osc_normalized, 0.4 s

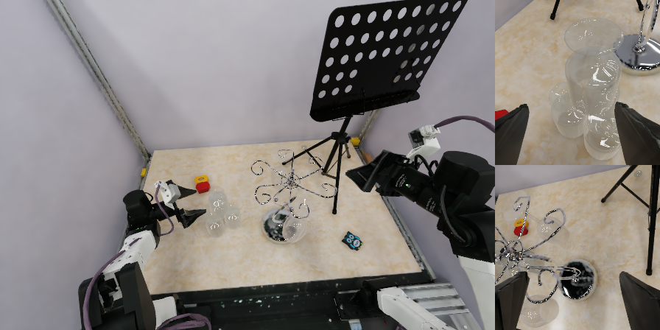R 251 -245 402, 91 27 -32, 12 -90 -41, 86. L 327 233 195, 43 -90 -6, -90 -43 -5, 84. Camera -60 75 845, 64 -3 -77, -7 -100 -2

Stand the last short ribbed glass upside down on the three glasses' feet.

[0.000, 0.000, 0.000, 0.000, 0.000, 0.000, -0.99, -0.004, 0.008, 0.002, -0.007, 0.006, -0.001, -0.94]
